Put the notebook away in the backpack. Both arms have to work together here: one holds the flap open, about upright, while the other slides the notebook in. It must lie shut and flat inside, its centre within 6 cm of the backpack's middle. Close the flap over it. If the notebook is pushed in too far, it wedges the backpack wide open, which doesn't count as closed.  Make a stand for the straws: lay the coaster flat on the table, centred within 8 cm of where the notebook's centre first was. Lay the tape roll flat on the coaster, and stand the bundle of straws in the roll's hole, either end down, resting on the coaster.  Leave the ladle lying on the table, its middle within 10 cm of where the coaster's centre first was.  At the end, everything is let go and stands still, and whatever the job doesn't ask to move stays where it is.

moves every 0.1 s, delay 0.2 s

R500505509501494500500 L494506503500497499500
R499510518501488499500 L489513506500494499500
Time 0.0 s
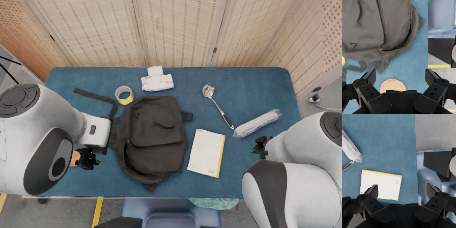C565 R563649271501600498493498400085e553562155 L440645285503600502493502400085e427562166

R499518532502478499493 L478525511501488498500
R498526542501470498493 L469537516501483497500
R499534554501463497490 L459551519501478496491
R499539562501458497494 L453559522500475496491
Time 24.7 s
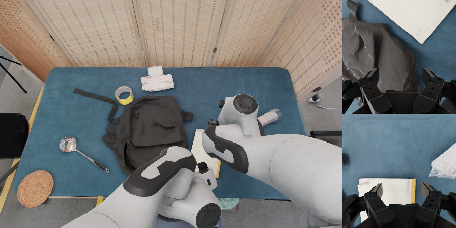C565 R553703320503599510597499477070e554563229 L504696278481587545533549419075e447556212

R501496497 L507501504
R501496499 L506502503
R500497500 L505502501
L504502499
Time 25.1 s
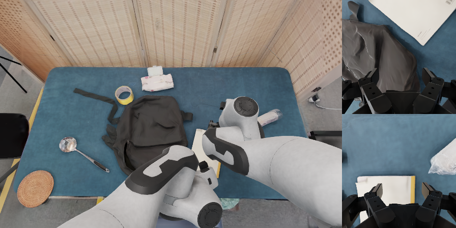C565 R554703319503599510597500476070e554563228 L504696279481587546533550420075e447556213

L502501499
hold
hold
L498499500
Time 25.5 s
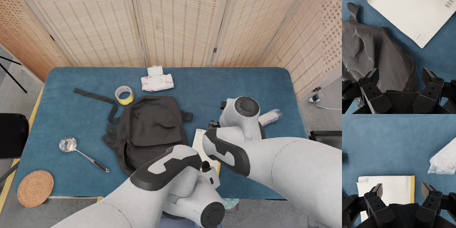C565 R554702319503599511597500476070e554563228 L506697279481587545534549420075e448556215

L498499500
L498499500
L498499500
L498499500
L498499500
L498499500
R500503507501500499500 L498506501
R501505514502500499500 L497513503
R501507524504500499500 L497524504500501500500
R502510533506500498500 L497535503
R502511534507500498500 L498542504
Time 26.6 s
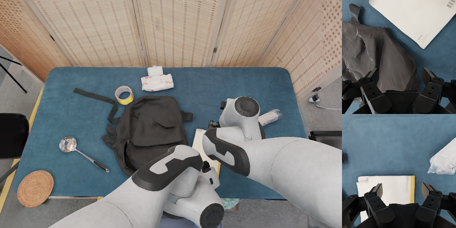C565 R554702319503599511597500476070e554563228 L505697280481586548533551421075e448557217

R502511532506500497500 L500545505497499500500
R502509524505500497500 L501537511497499500500
R501506518503501498500 L501528515497499500500
R500503513503501498500 L501518517
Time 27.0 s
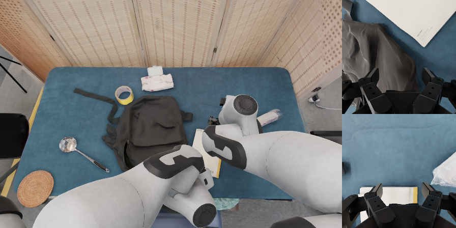C565 R554704326503599516597500476070e554565232 L502706281481585549532552421075e450560226

R500502511 L501511518
R500501509 L502507513
R500501509 L503505508
R500502507 L503505503
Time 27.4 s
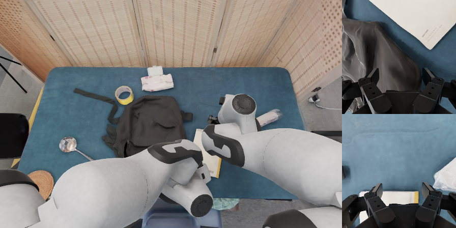C565 R554705328504598517597500476070e554566234 L501711286480586548532551421075e451563234

R500502505 L503505501
R500502503 L503505501
L503505501
L503505501
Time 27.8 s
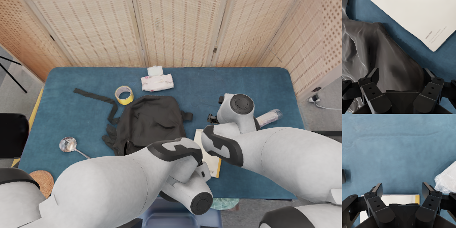C565 R554706329505598518597499475070e553567235 L501711286480586548532552421075e451563235

L502504501
L500503501
hold
hold
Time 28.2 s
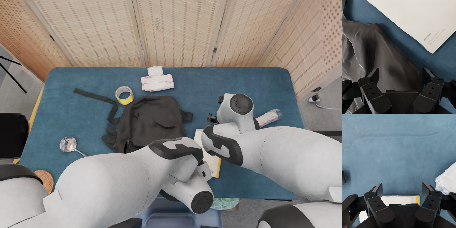C565 R554706330506598519597499475070e553567236 L502712286481586547533551420075e451564236

hold
hold
L501498499
L501498499
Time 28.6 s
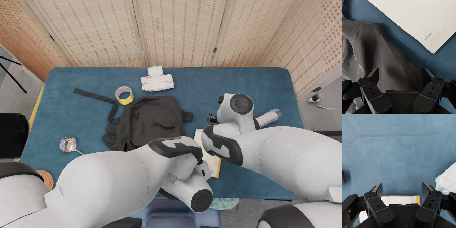C565 R554706330506598519597499475070e553567236 L502713287481587546533550420075e451564237

L501498499
hold
hold
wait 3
R500499499500500503500 L497491500
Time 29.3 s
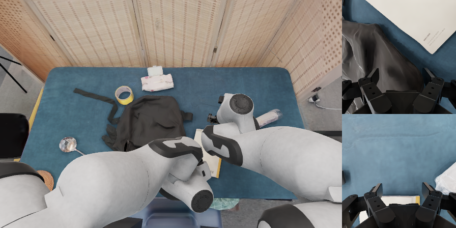C565 R554706330506598519597499475070e553567236 L502713287481587546532550420075e451564236

R500499499500500506500 L496484500
R500499499500500509500 L496475501500501500500
R501498499500499511500 L495469501
R501498499500499510500 L495464503500503499500
R501498499500499509500 L495461504500504499500
R499498499500499507500 L495458509500506499500
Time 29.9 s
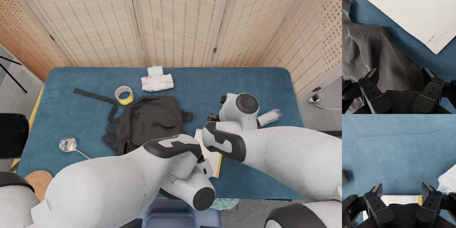C565 R554706330499598518596506474070e556567236 L503707288481586546531550419075e450562232

R498499499500498505500 L495456513500507499500
R497499498500498503500 L494456519500510498491
R497499498 L493457523499511498491
R498500498 L486463524496511498488
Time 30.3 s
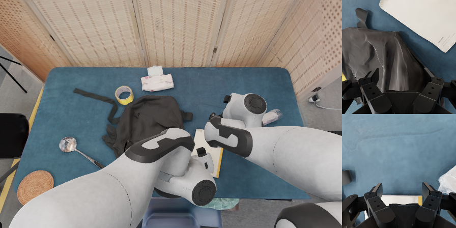C565 R554706330493598519596511474070e559567235 L503694294484587547525550417073e446557221

L480468524493511498494
R498504499501500498500 L473474522491510496490
R496509498501500495500 L468474525489509495494
R491515500504500491500 L463479526487509495488
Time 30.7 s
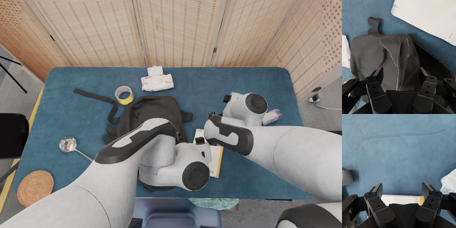C565 R554705330492598519596513475070e559567235 L500686300489589544516545412059e444555214

R487520503506502488500 L462484524485510495492
R486527503506502488500 L464491522481508494487
R486531503506502490500 L466496521477506493493
R490531502504502493500 L473499519477504494491
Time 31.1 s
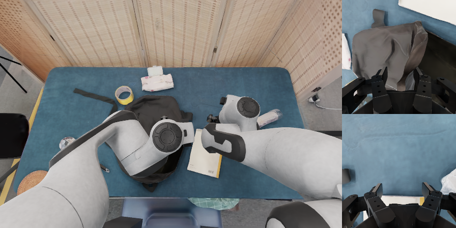C565 R551709330500597522597505476070e554569237 L487679311497596529510529405044e440555212

R496529501503502495500 L481502518478503494500
R499522497503502497500 L492505514484502496500
R500516494503502498500 L500507509489501497500
R495509489502498498500 L505507505493500498500
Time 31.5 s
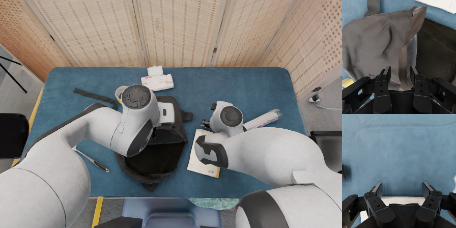C565 R548717328505597524597501476070e548572241 L476677316502600509508509401035e438555215

R488505484502495499500 L507506501495500499500
R486502482502493499500 L506504500497500499500
R486501480501493499500 L505503500
R487499475501492499500 L505502500
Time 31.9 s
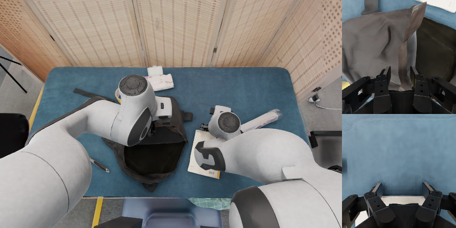C565 R547719326505597526598500479070e546573242 L476678317503600505507505400035e438556219

R488497471501492500500 L504502500
R490496471501492500500 L502502501
R491496471501492499500 L501502501
R491496473500492499500
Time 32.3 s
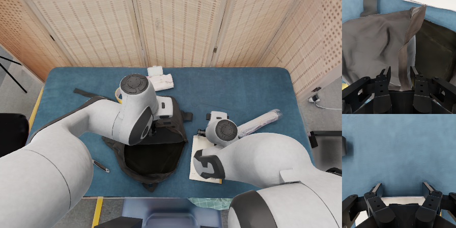C565 R543720320503596526599500486070e545572241 L478679317504600504507503400035e439556219

R489496476501492499500
R488496477501491500500
R488495477501490500500
R488495477501489500500
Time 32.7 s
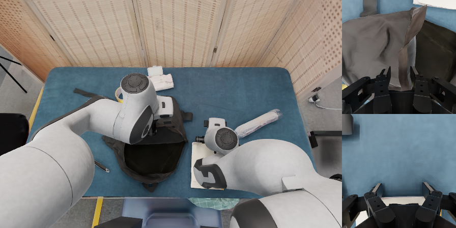C565 R540720312501596526600500494070e545570238 L478679317504600503508503400035e439556220

R486495477501488500500
R485496477501488500500
R484496477501488500500
R485496477501488500500
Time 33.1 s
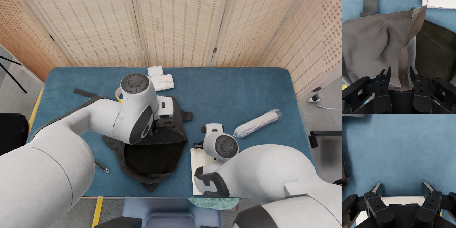C565 R538720307499596526600500503070e545569237 L478679317504600503508503400035e439556220

R485496477501488500500
R487496477501488500500
R487496476501488500500
R489496475501489500500
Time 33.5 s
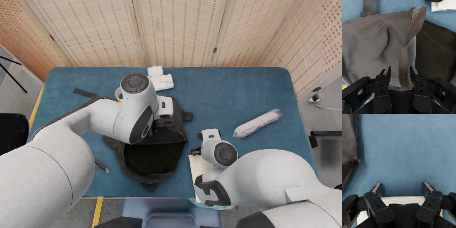C565 R534720301496596526599500514070e545568235 L478679317504600503508503400035e439556220

R490496474500489500500
R491496474500489500500
R493496475501489500500
R494495475501490501500
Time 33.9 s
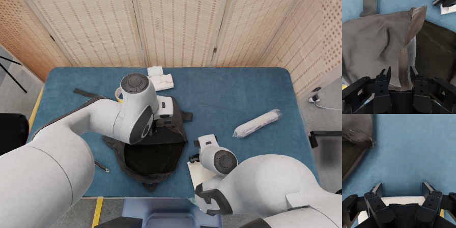C565 R531720295494597525597500524070e545567233 L478679317504600503508503400035e439556220

R495496474501490501500
R497496480501493500500
R499496487501496500500
R499496493
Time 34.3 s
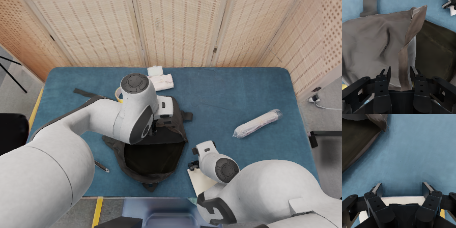C565 R530720287491596525594500534070e545566232 L478679317504600503508503400035e439556220

R498496497
R498496498
R499497499
R498497499
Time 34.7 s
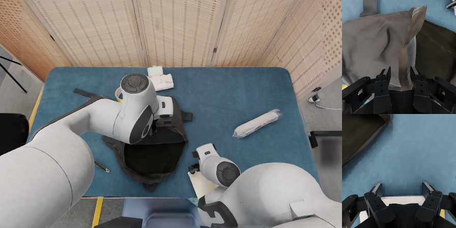C565 R530720286491596525594500535070e545565231 L478679317504600503508503400035e439556220

R499498499
hold
hold
hold
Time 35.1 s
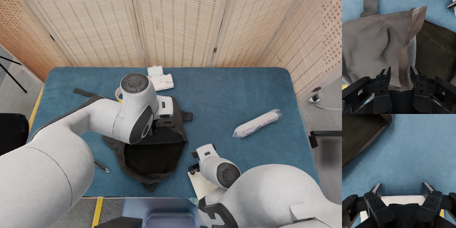C565 R530719286490596525593500537070e545565230 L478679317504600503508503400035e439556220

hold
hold
R498499503496500499500 L499500499500500500482
R496498506493500498500 L499500499500500500482
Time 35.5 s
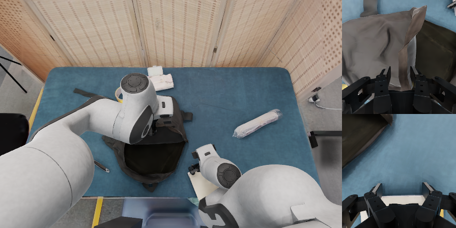C565 R530719286490596525593500537070e545565230 L478679317504600503508503400035e439556220

R498495510489500495500 L499500499500500500467
R502492515488501492500 L499500499500500500476
R508487518486502488500 L499500499500500500484
R511484516484502485500 L499500499500500500485
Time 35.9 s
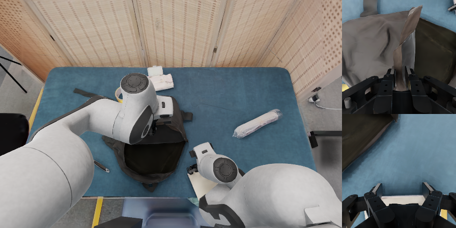C565 R528719285492598518593501538070e549564229 L478679317504600503507503400016e439556220

R510482513483502484500 L499494502497500500485
R508482511483501485500 L498488505495500499485
R517479502482504492500 L498481509493500499490
R528477494481508499500 L497476514491500499490
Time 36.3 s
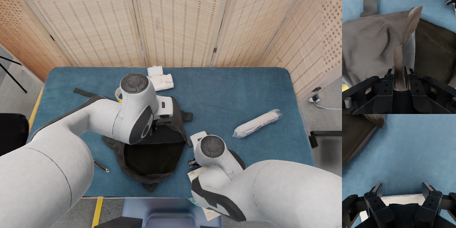C565 R532714289510599501593490535070e553561224 L478678317504600502507502400015e438556220

R536480486486510511494 L498477516491500499490
R539482481493511519494 L498480517491500499490
R539485476498511524493 L499484519491500499490
R537486470501511525500 L499487521490500499490
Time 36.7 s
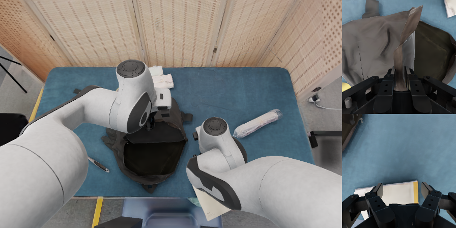C565 R541709287505599486597499526064e554559219 L477671319505600496507495400015e438556220

R537485468503511527494 L499488525488500499490
R538484467505512528500 L500488528487500499490
R539483463505514532494 L500489529487500499490
R540483461506516536500 L501491529488500499490
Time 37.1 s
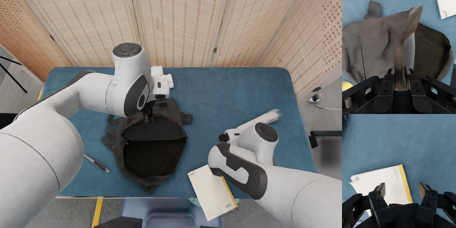C565 R552706280480597487597521513059e557557212 L476666321506599488506488401015e438557223

R535488455508518539494 L501497523491500499490
R531493452510519540500 L502501518494499500490
R520502448511520540500 L502504514496499500490
R512510446512520539500 L502504512
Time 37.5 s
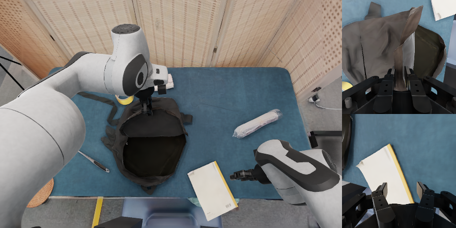C565 R567702264443582499582557495050e564556206 L475662326507598479506478403015e439559231

R502518447511519537500 L502503511
R498524449511518534500 L502502511
R496526454510517531500 L502502510
R496526459510516528500 L502502509
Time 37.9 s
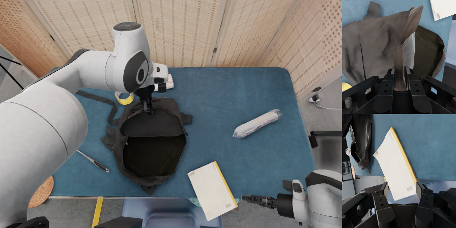C565 R570704244419556519554583487050e578560209 L475662327507597477506477403015e439560233

R500522471509513523500 L501502506
R503519480508510518500 L500501503
R505514492507506512500
R505509500506502507500
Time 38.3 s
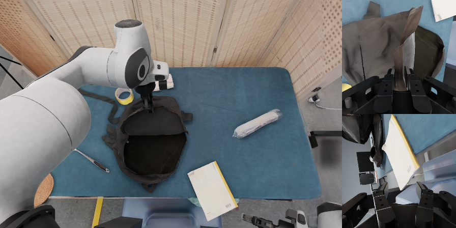C565 R567709231413535535531594485050e596569215 L476663329507597476506476403015e440561235

R505505506505500504500 L499498499
R505502508505500502500 L499499499
R505500508505500502500 L499499498
R504500508505500502500 L499499498
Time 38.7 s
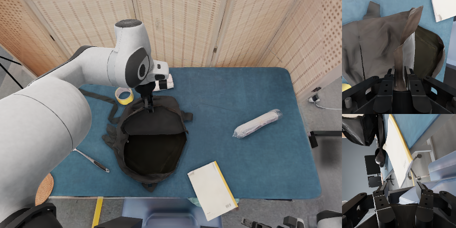C565 R568712229412531537527595485050e603574218 L476663330507597476506476403015e440561236

R503501506504500501500 L499499498
R501503504 L499499498
R500503503 L499499498
R500502502 L499499498
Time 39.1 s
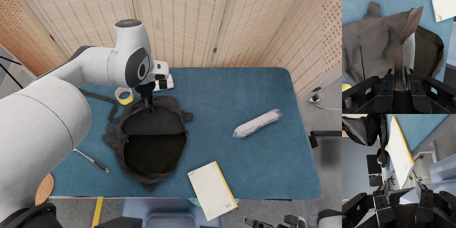C565 R569711230411529537526596488050e603575218 L476663330507597476507476403015e440561236

R501501502 L499499498
R501499502 L499500498
R501499502 L499500498
L500501498
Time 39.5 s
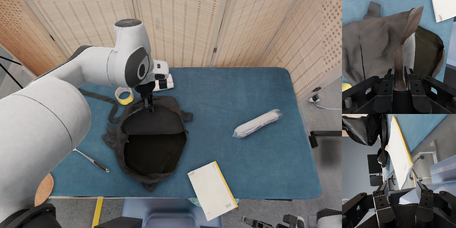C565 R568712230411528537525596489050e605577219 L476663330507597477507476403015e440561236

L500501498
L500501498
L500501498
L500501498
R494504503501500504500 L500501498
R489509506503499509500
R481515509505499514500
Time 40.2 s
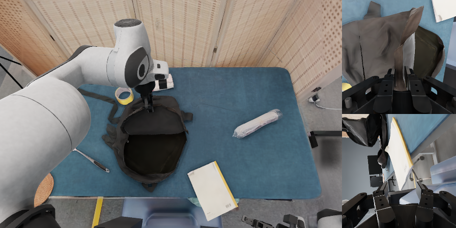C565 R569712231412527538525596489050e605577219 L476663330507597477507476403015e440561235

R476522510506498517500
R472524509506498515500
R470523509505499513500
R471518509503499509495e523538510
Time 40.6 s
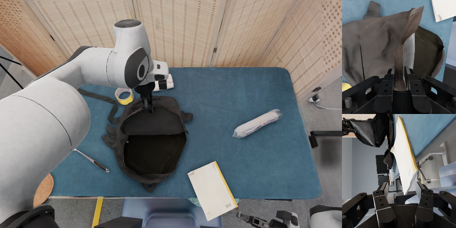C565 R562714235409514538513599495050e611585223 L476663329507597476507476403015e440561235

R472512509502500506495e515526505
R477509508501500503500
R480508506
R487507502500500500478
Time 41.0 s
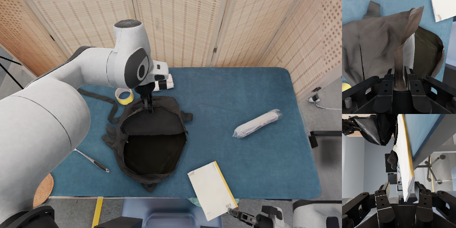C565 R554717238408505538505600498045e616594226 L476663329507597476507476403015e440561235

R492505498500500500478
R496505495499500500460e508504491
R498504494499500500467e509504489
R498497494499500500475
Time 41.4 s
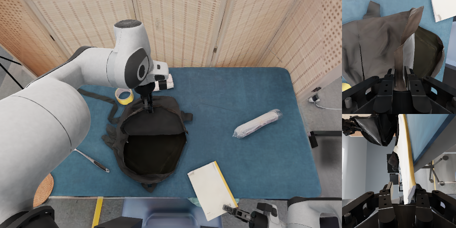C565 R551717240408503538503600499029e617596227 L476663329507597476507476403015e440561235

R498489492499499500484
R495476495498498500493
R494463499498497500500
R493454504498497500500
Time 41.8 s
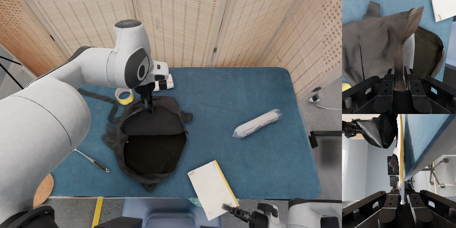C565 R552716241409503541503600500004e617594224 L476663329507597476507476403015e440561235

R494450506498497500500
R494456505498497499496
R494464503497497499496
R494476499497497499496
